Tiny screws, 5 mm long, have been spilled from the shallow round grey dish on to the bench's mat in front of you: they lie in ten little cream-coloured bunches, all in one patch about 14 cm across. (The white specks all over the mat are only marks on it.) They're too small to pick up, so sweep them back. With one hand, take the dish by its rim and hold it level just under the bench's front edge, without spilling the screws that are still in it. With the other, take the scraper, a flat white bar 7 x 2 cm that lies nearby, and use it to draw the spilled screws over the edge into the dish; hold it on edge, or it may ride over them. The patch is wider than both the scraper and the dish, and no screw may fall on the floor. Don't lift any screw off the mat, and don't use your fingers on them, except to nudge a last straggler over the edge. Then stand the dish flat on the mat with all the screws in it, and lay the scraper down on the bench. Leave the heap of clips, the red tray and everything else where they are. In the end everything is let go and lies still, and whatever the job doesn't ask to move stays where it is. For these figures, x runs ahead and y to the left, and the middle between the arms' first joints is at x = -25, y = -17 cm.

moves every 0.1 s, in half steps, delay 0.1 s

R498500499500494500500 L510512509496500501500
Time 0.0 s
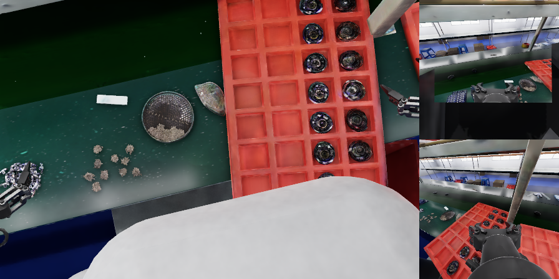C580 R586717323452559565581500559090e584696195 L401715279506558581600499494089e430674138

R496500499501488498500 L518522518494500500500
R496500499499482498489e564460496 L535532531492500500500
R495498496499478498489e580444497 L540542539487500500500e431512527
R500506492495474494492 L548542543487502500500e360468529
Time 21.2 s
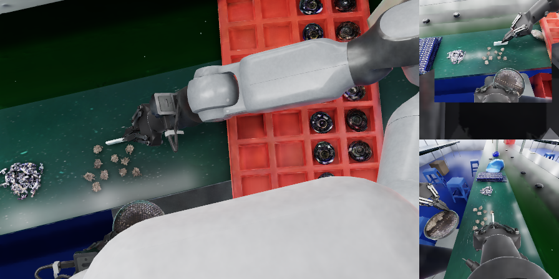C580 R445763296434574484476500597005e575660313 L443764244495591542599499514004e364661199

R494516500 L499556483
R498512501 L498546491
R499510502 L498538491498498501497
R501508504 L502532494
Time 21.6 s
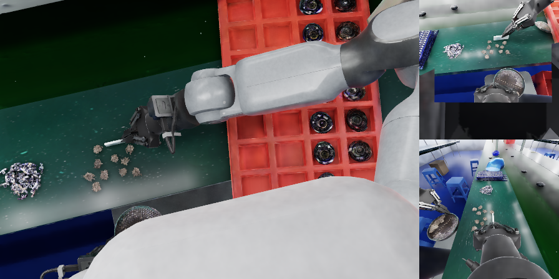C580 R444765295434574484477500597005e573661313 L442773242495591541599499514004e366665199

R501508504 L502530494e511518491
R501508504 L499526496e510514488
R499506502 L499522496500498500497
R499506502 L501516496
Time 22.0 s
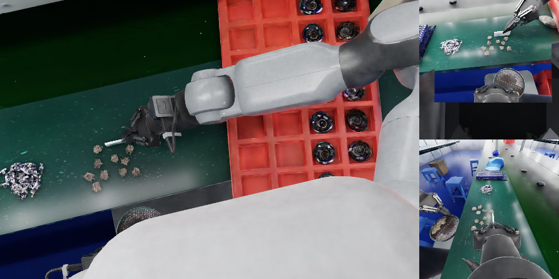C580 R444766296434574484477500597005e573662313 L442778241494591540599500515004e367667198

R499504502 L501514496
R501504504 L501512496
R501504504 L501512496500498500497
R501504502 L503512497
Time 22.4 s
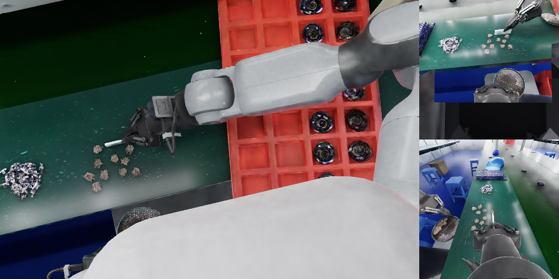C580 R444767295434574484477500597005e572662313 L442780241494591541599500516004e368669198

R501504502 L501510496
R501504502 L501508496
R501504502 L501504496
R501504502
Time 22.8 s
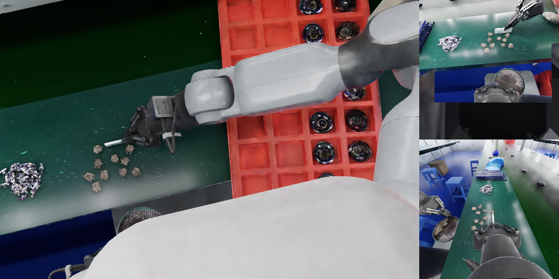C580 R444767295434574484477500597005e572662313 L442782241493591541599500516004e369670198

R501504502
R501504502
R501504502
R501502502
R502502501
R502504501
R501504502
R501502502
R502502501
R502502501
R501502502
L500500508500498500497
R502500501 L498500514
R502498501 L493498525500496500497
L490498528500494500497
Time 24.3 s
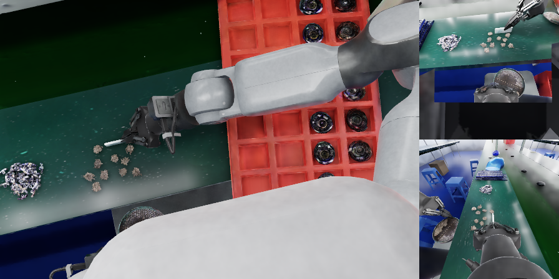C580 R444767296434574484477500597005e572662313 L442782242493591540598499518004e369670198

R502498501 L491498529
R502498501 L495498524502498501497
L494498519
L495500515499498502497
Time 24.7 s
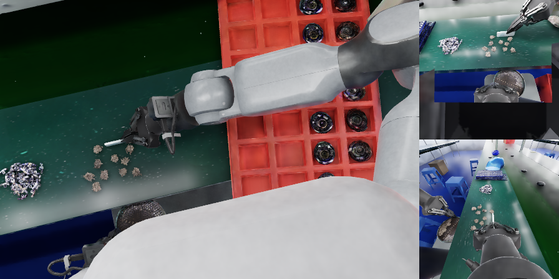C580 R444767296434574484477500597005e572662313 L441782246493591540598499520004e369670199

L494500515
L495498515502498501497
L494498515
L496500513500498500497
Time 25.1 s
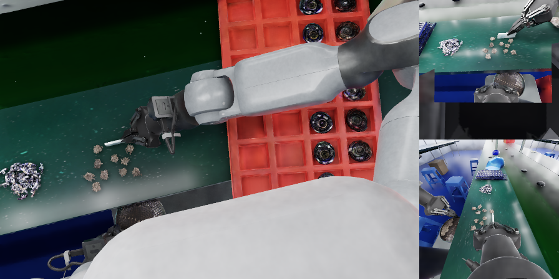C580 R444767296434574485477500597005e572662313 L441782248492591540598500521004e369671200

L495500509
L498498506
L497498503
L497500503
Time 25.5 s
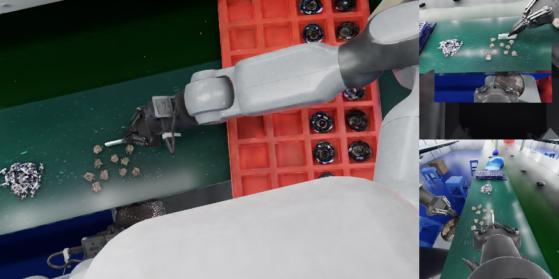C580 R444767296434574485477500597005e572662313 L440782249491591540598500522004e369671200

L497500503
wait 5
R500502500
R502504492
R505506485
R508504467
R512504453
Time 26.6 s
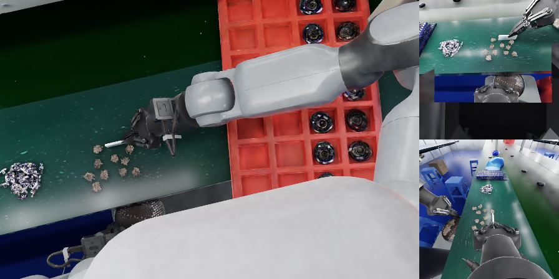C580 R444767294434574485477499597005e573662313 L440782250491591540598500522004e369671201

R516504440
R517504436
R518504432
R518504432
